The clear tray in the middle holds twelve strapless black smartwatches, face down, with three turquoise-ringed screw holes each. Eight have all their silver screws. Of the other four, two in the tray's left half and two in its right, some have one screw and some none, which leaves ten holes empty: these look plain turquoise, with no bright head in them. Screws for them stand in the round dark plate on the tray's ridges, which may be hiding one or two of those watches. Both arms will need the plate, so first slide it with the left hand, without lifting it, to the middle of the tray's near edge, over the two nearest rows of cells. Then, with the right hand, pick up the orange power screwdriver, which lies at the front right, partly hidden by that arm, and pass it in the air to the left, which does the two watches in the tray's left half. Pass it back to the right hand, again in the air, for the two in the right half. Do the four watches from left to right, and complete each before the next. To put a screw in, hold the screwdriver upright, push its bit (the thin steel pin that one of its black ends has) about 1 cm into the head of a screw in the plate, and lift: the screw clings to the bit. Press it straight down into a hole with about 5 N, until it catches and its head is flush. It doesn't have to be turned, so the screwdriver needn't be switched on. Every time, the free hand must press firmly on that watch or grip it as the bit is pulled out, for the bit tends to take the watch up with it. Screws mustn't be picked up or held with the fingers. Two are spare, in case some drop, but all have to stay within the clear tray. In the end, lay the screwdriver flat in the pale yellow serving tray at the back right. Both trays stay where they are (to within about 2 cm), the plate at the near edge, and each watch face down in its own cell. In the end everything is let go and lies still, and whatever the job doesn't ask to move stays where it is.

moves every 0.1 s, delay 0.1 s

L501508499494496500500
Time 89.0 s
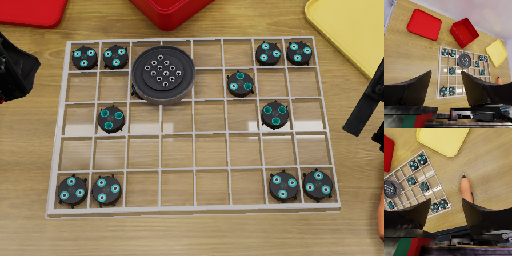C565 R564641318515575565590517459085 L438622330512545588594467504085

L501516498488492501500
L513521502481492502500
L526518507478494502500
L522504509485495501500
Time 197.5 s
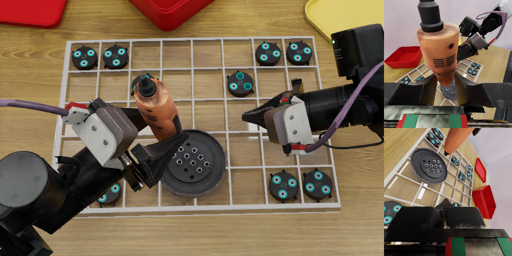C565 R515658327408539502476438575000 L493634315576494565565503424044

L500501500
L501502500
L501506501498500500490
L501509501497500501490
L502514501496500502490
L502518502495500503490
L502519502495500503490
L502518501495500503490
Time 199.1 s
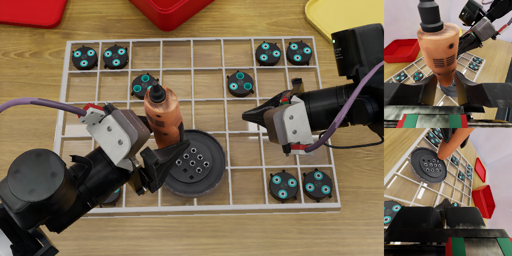C565 R515658328408539503476438574000 L493642316576503565565503424044

L496527494492500506490
L497520496494500504490
L499511498496500502490
L501502500498500500490
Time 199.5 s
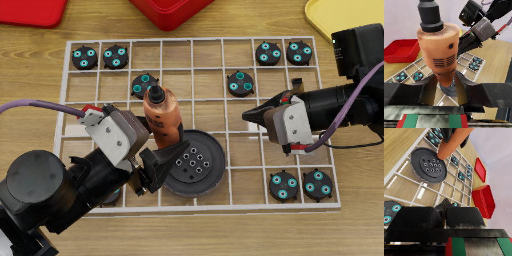C565 R515658328408539503476438574000 L493642316576502565565503424044

L501497500499500499490
L501492500500500498490
L500487500501500497490
L500482500503500496490
R500500501 L504475493505505494490
R500500502500501500500 L509470487506510493490
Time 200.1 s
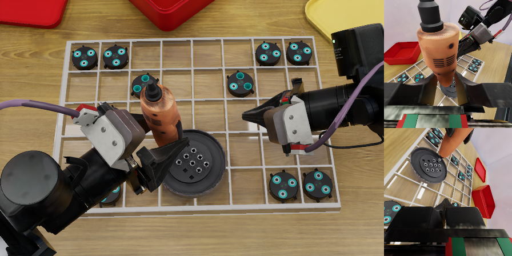C565 R515658328408539503476438574000 L493639316576499565565503424044

R498497512501505501500 L505471495507512494490
R497494521502510501500 L499473505508513496490
R489495523501513500500 L493484522506513499490
R483498520499514500500 L489488535506512501490
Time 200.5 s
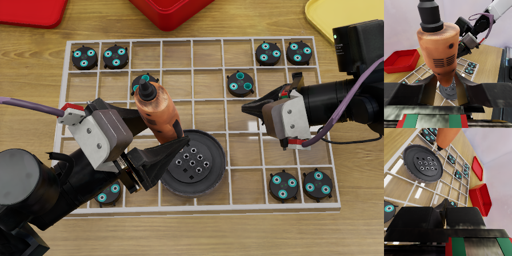C565 R515656332408538508479435573000 L492633315581492558558505419044

R476502515497514500500 L491491539506514503490
R479505509496511500500 L497493527505514503490
R476510507495512500500 L497494525505516503490
R473515507494512500500 L496494527505516503490
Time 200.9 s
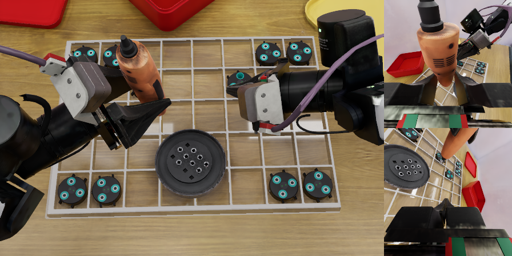C565 R508653338409537518487433573000 L487632328584493553554508416044

R466519507493512500500 L492496536506516504490
R473519505493510499500 L491498530504512503490
R470514508494509500500 L494504525502512503490
R468507510497508501500 L496509521500511503490
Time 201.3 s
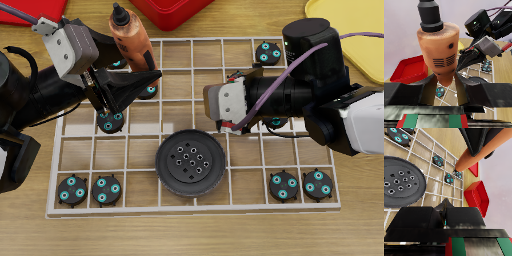C565 R499656338411539522491436576000 L484631338589493544545512411044

R465505510498506501500 L495512522498510503490
R474508505498504500500 L492515524497506503490
R486509504498504500500 L493515520496503502490
R494509505498504500500 L495515517495502502490
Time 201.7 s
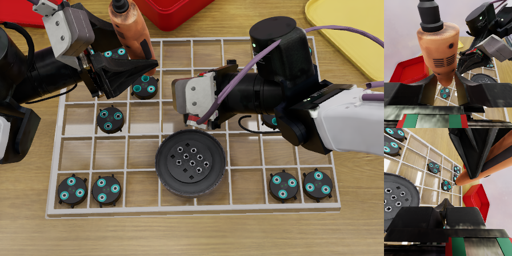C565 R490656340411538525494436577000 L483634345593494537537513408044

R496509503498503500500 L495516515494501501490
R495509502 L495514514495501501490
R495508501 L495511512495500501490
R495508500 L495509511495500501490
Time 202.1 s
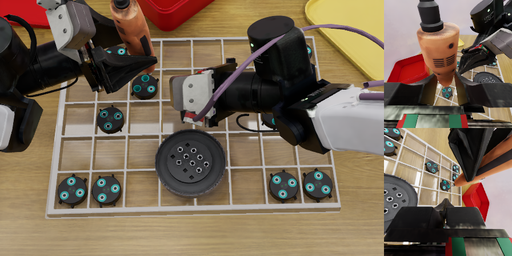C565 R490656341412538527496436577000 L482637348593496536536512407044

R495509500 L495508511496500501490
R496510499 L494510513495499501490
R496509499 L494513513494499501490
R498504500 L494513512494499501490
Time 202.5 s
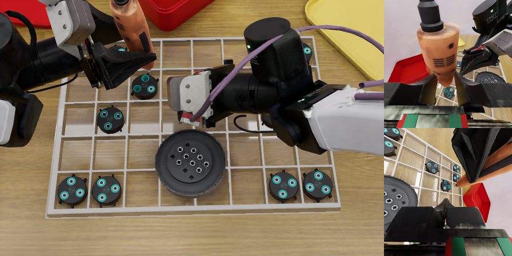C565 R489657341412539527496437578000 L482638350593496536536512407044

L495511509495499501490
R500498501 L496509507495500501490
L496508506495500501490
L496508506495500501490
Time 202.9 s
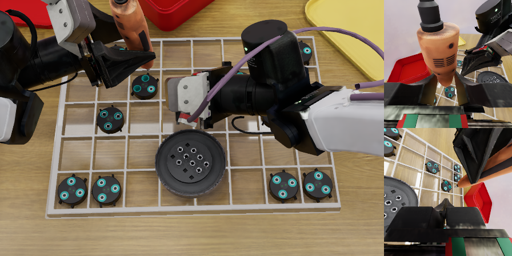C565 R489658341412539527497438578000 L482639351593496536536511408044

L496508506495499501490
L497508505495499501490
L498507502496500500490
L500504501
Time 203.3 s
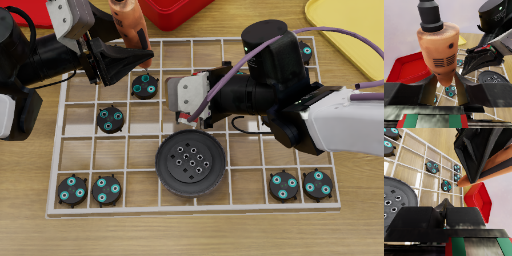C565 R489658341412539527497437578000 L481640352593498537537509407044

hold
hold
L500497500
L500497500
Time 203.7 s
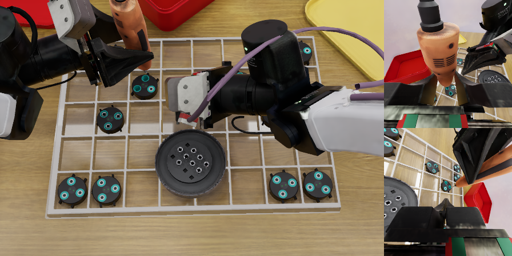C565 R489658341412539527497437578000 L481641352593499537537507407044

L500498500
L500498500
L500498500
L500498500
L500498500
L500498500
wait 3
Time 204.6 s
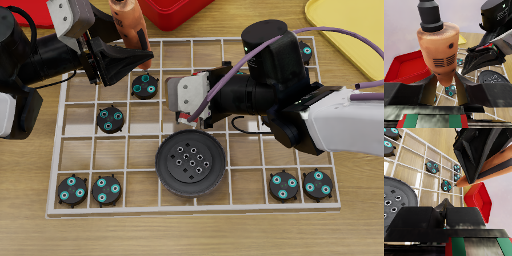C565 R489658341412539527497437578000 L481641352593498537537507407044

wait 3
R491503504500501500500
R481505508499502499500
R467507511
R458511511499500499500
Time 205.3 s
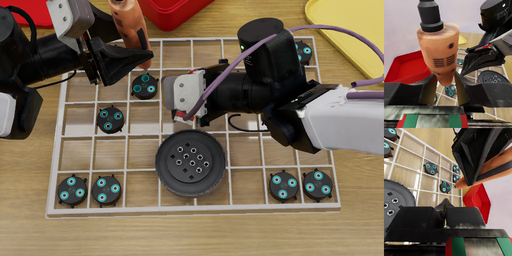C565 R486657343412538527497436577000 L481641352593498537537508407044

R468514506
R479515509497501499500
R488514513497502499500
R492512514497503499500 L500501500500499501490
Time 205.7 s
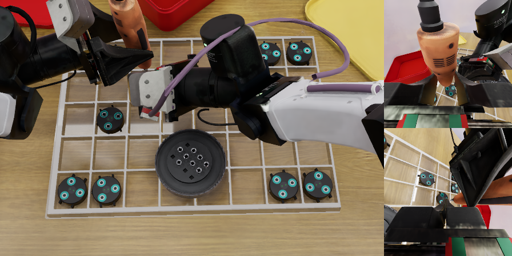C565 R475659345411537526495435576000 L481641352593498537537508407044

R495511510497502499500 L500502500501499502490
R499511505496502499500 L500504500
R500509503497502499500 L500506500
R501509502497502499500 L500511500499500503490
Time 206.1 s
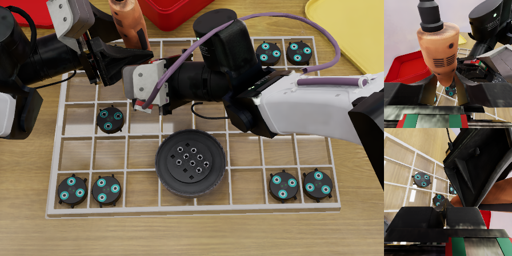C565 R474659348411537526496435576000 L481641352593498537537508407044

R501509502497502499500 L500516500498500503490
R501513502496502498500 L500520500496500503490
R502517501496502498500 L500522500495500502490
R502521500495502497500 L500521499495500502490
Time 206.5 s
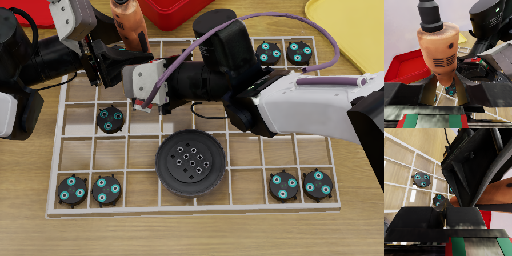C565 R473660348411538526496436577000 L481643353593500537537507407044

R503522499495502497500 L500520499495500502490
R504524498494502496500 L500520498495500502490
R505527497493502495500 L500522497493500502490
R508533493491502494500 L500525494491500503490
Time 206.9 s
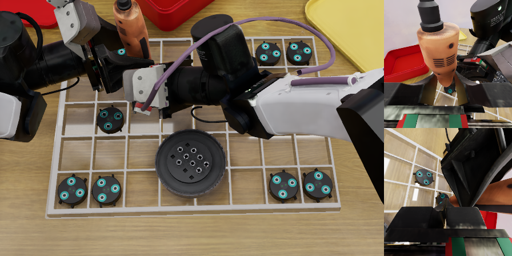C565 R474665348412541526495439579000 L480648353593502537537503407044

R511539489490502493500 L499528491490500503490
R513541487489502492500 L499532488488500503490
R517551484487502490500 L498537486485500503490
R517552483486502490500 L498540485484500503490
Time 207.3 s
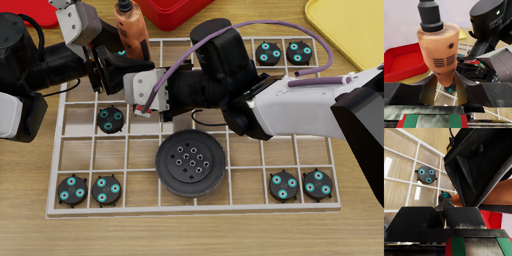C565 R474667347413542525494440580000 L480649353593503537537503407044

R518554482486502489500 L498542484483500503490
R519554481485502489500 L498541484484500503490
R519554480485502488500 L498540485485500503490
R519554480485502488500 L498532487488500503490
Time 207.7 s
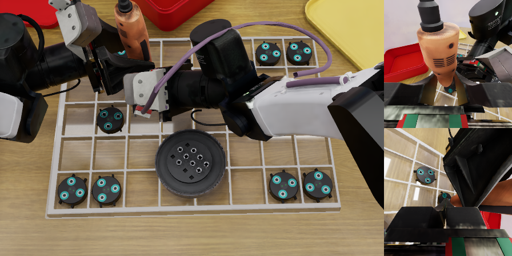C565 R474667348412541526495439579000 L481649353593502536536504407044

R520554480485502488500 L499523490491499503490
R520554480485502488500 L499511495495499502490
R520554480485502488500 L500499499499499501490
R520554480485502488500 L500494499501499501490
R520554480485502488500 L500489499502499501490
R519554480485502488500 L500484499504499501490
R519554480485502488500 L500479499505499500490
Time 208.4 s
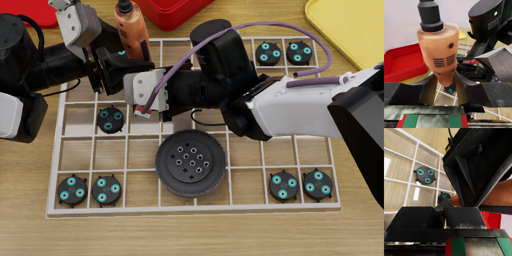C565 R474667348412541526495439579000 L481649352593502536536504407044

R520554480485502488500 L500472498507499500490
R520554480485502488500 L500470498508499500490
R520554480484502488500 L500471498508499500490
R520554480484502488500 L500476498507499500490
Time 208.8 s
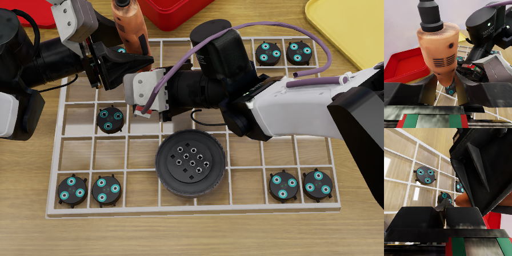C565 R474667348412541526495439579000 L480643352593500536536508407044

R519554480485502488500 L500484498505499500490
R520554480485502488500 L500486498504499500490
R520554480485502488500 L500484498505499500490
R520554480485502488500 L500481497506499500490
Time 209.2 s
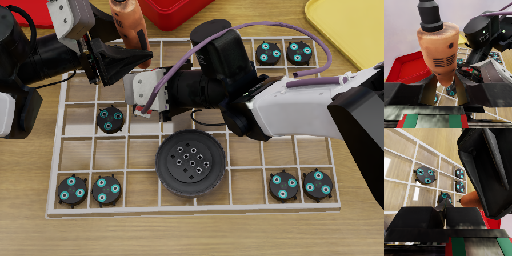C565 R474667348412541526495439579000 L480641352593498536536510407044

R520554480484502488500 L500479497506499500490
R520554480484502488500 L500480497506499500490
R520554480485502488500 L500484497505499500490
R520554480485502488500 L500488498504499500490
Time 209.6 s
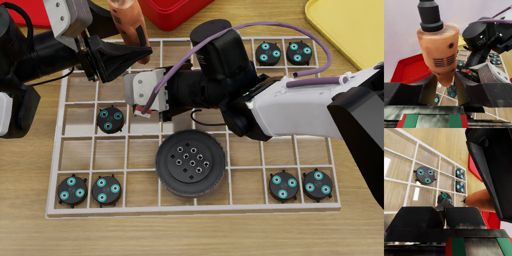C565 R474667348412541526495439579000 L480637352593497536536512408044

R520554480484502488500 L500491498503499501490
R520554480484502488500 L500491498503499501490
R520554480485502488500 L500491498503499501490
R520554480485502488500 L500491498503499501490
R520554480485502488500 L500492498
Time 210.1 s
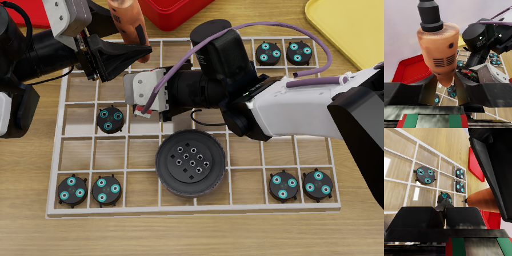C565 R474667348412541526495439579000 L480636352593496536536514408044

R520554480485502488500 L500496499
R520554480484502488500 L500502499
R520554480485502488500 L501506499
R520554480485502488500 L501506499
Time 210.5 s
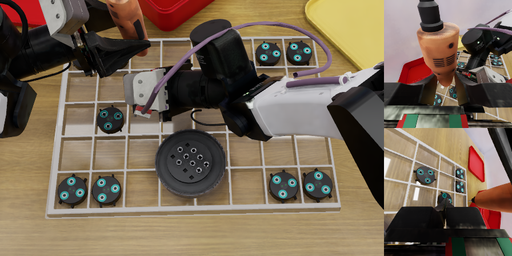C565 R474667348412541526495439579000 L480634352593496537537517409044

R520554480485502488500 L500505499
R520554480485502488500 L500504499
R520554480484502488500 L500504499
R520554480484502488500 L500504498
R520554480485502488500 L500503499
R520554480485502488500 L500503499
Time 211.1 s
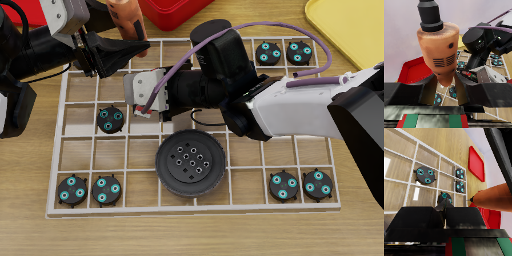C565 R474667348412541526495439579000 L480634352593496537537516409044

R520554480485502488500
R520554480485502488500
R515540485488502491500
R510526490492501494500
R509523491493501495500
R505511496496501497500
R502498500499501499500
R502496500
R502493500
R502488499499501500500
R503482497
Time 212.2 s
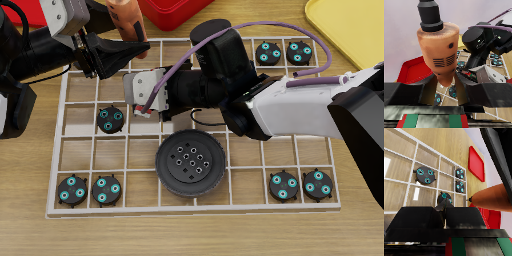C565 R474667348412541525495439579000 L480634352593496537537516409044

R503470489499498502500
R503459481498495504500
R510459477494491507500
R518468474489487508500
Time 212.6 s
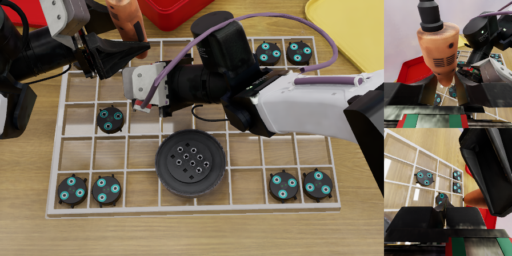C565 R474660347412540525495439579000 L480635352593496537537516409044

R531489477482485508500 L498497504501498499490
R541505482477485507500 L496495508501495498490
R547512483474484507500 L498493502500489496490
R545512479473483508500 L499491495498483494490
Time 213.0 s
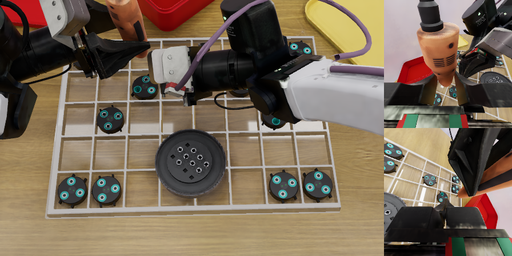C565 R481654344407534512491447584000 L480634353592496539539516409044

R539513476475483508500 L503491480496479493490
R535513478477484508500 L509482469497479492490
R527511482481486508500 L510471471501481492490
R522506490485489507500 L509469472503482492490
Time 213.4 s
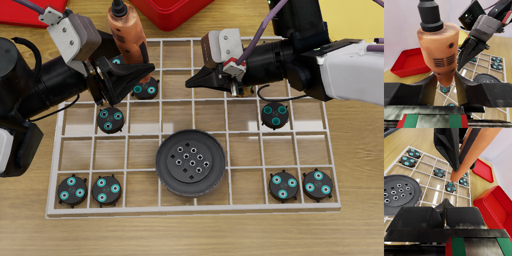C565 R495657342404527495485466593000 L482638342584498554554507416044

R518501496489492507500 L506474473502482492490
R516500501491494507500 L506479470501483492490
R513500499493495506500 L510480467501487493490
R509501496494496505500 L512480468502490494490
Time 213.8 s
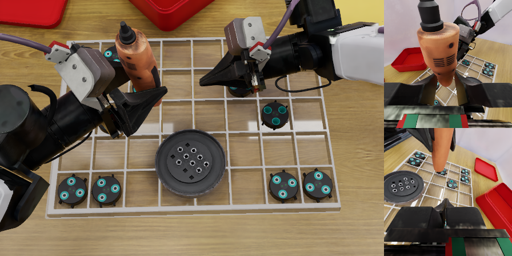C565 R499657344403523490483470594000 L486636332578496562563505422044

R505502492494496504500 L512483470501492494490
R502501491495496503500 L508487479501493495490
R502501493496497503500 L506492484500495497490
R502501494496497503500 L504495488500496498490
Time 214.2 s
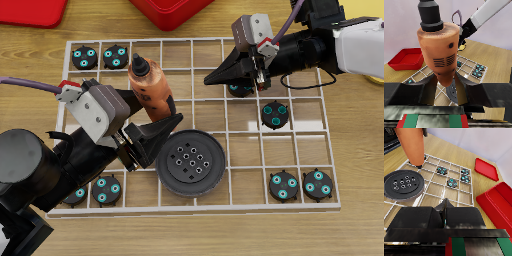C565 R501657344403522488482472594000 L491633321576493565565504424044

R502501494496498503500 L505496487500497498490
R502501494496498502500 L507494487501499498490
R502501497498499502500 L506493489
R502500498 L504491492502500498490
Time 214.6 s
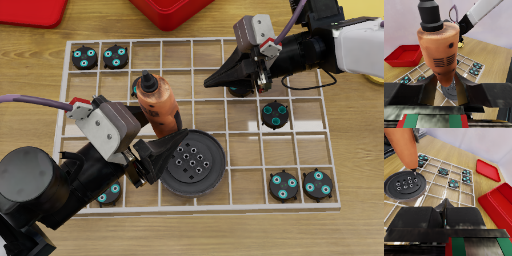C565 R501657343403519486481474595000 L493636317575496566566503425044

L504490493502500497490
L504489493502501497490
L505488492502501497490
L506489491502501497490
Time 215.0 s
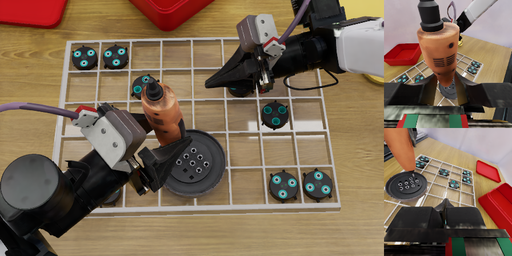C565 R501657343403518485481474595000 L494637314576498565565502424044

L505488493503501497490
L503489496503501497490
L501488499503500497490
L501487500503500497490
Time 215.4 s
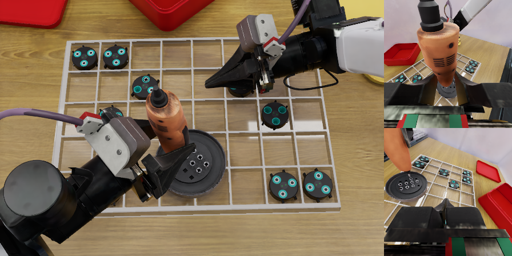C565 R501657343403518485481474595000 L495637313576498565565502424044

L501487500503500497490
L501487500503500497490
L501487500503500497490
L501489500502500497490
L501492500
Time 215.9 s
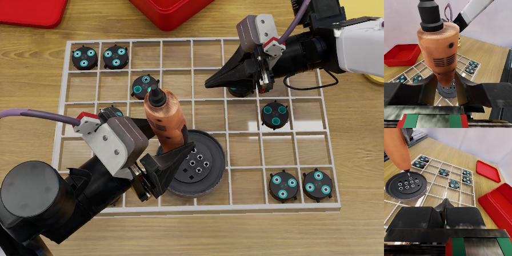C565 R501656343403518485481474595000 L495636313576496565565502424044

L501495500
L502496500
L502497500
L502497500
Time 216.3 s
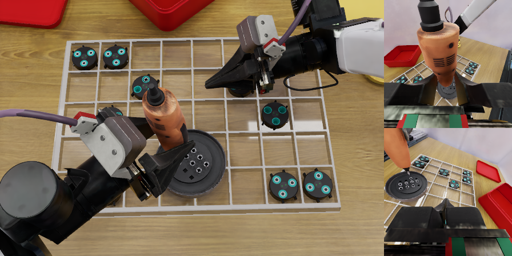C565 R501657342403518485481474595000 L495635313576496565565502424044

L501497501
L501497501
L501497501
L501497501
L501497501
L501497501
L501497501
L501497501
L501497501
L500498501
hold
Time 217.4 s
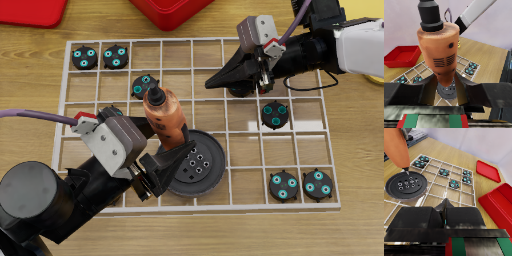C565 R501657342403518485481474595000 L495635313576495565565502424044

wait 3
L499502500500500501490
L499504500500500502490
L499507500499500503490
L500510500499500504490
L500515501498500505490
L500520501497500506490
L501523501496500507490
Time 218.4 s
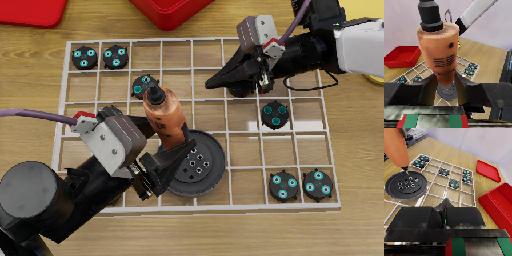C565 R501657343403518486481474595000 L495635313576496565565502424044

L500523501496500507490
L500522501496500507490
L500524500496500507490
L498528499494500508490
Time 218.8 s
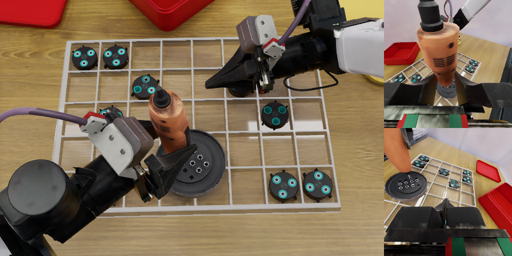C565 R501657343403518486481474595000 L496639313576500565565502424044

L497531498494500509490
L494531495493500510490
L492536493492500511490
L491535493493500510490
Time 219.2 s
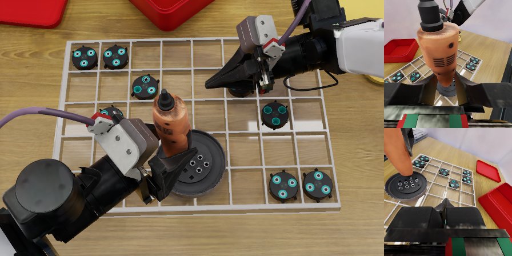C565 R501657343403518486481474595000 L496642313576503565565502424044

L491535493493500510490
L493527495494500508490
L495520496496500506490
L496511498498500504490
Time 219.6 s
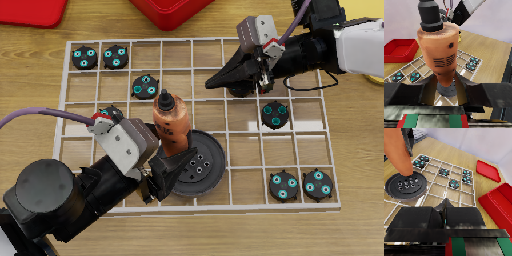C565 R501657343403518486481474595000 L496642313576502565565502424044

L498502499500500502490
L498497499501500501490
L498492499502500500490
L498487499503500499490
L498486499504500498490
L498481497505501497490
L499475495507502496490
